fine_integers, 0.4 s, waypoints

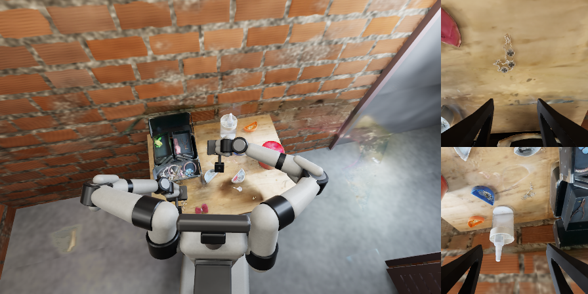R 437 -9 310, 46 1 -89, -1 100 1, 69. L 268 198 88, 11 2 -99, -15 99 1, 47. Camera -134 -14 1267, 52 0 -85, 3 -100 1
43713,-859,30972,-84,26650,154,6863,26750,19796,8782,-2266,30189,237,4740

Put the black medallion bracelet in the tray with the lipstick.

38416,-12082,33492,1628,26494,-506,6991,26073,18617,3051,-14,30337,98,4824
